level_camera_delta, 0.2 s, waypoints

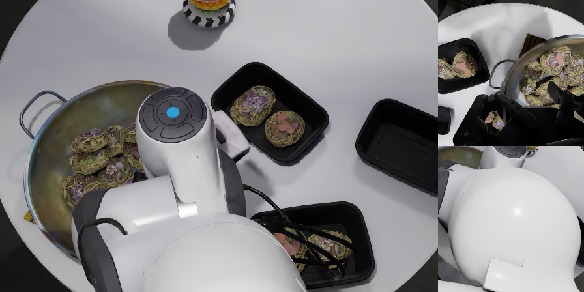R -47 943 392, 0 100 10, -99 -1 17, 77. Camera 1105, 0 88 47, 100 0 0

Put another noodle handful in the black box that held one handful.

R479497505495503500499
